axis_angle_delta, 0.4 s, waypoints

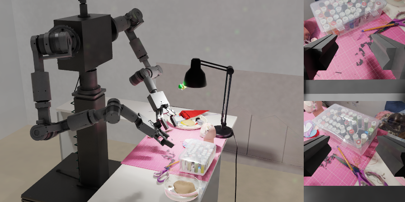R 501 -236 168, 59 49 -64, 55 -82 -12, 65. L 443 -16 145, 59 -38 -71, -54 -84 0, 50. Camera 931 -1680 922, -32 88 -34, 94 34 0

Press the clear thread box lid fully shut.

done
